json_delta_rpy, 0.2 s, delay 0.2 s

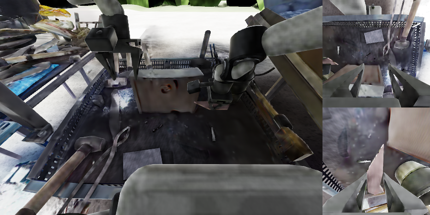R 393 -144 648, 13 -8 -99, 98 -15 15, 39. L 353 167 802, -27 0 -96, 0 100 0, 60. Base. Camera 66 60 977, 68 1 -73, 1 -100 -1

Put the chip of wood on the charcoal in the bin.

{"right": {"position": {"x": 10.1, "y": -31.5, "z": 32.8}, "rotation": {"roll": -1.2, "pitch": -1.6, "yaw": -3.5}, "grip": 0.00}}
